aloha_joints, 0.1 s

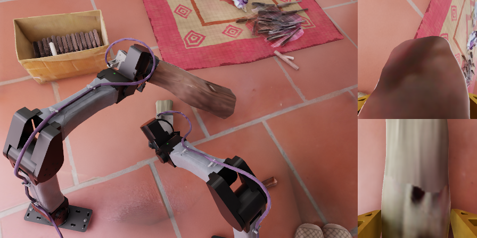R joints 52 120 75 -17 24 33, 344 29 28, 58 8 -81, 21 -98 5, 61. L joints -22 108 87 -20 -13 -84, 506 139 199, 77 -6 -63, 58 -33 74, 74. Camera 1 1 865, 45 -2 -89, 18 -98 11
[-0.383, 1.881, 1.524, -0.349, -0.236, -1.472, 0.80, 0.905, 2.091, 1.304, -0.300, 0.417, 0.576, 0.65]

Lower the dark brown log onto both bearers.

[-0.384, 1.889, 1.531, -0.364, -0.248, -1.468, 0.43, 0.882, 2.224, 1.497, -0.259, 0.361, 0.468, 0.41]
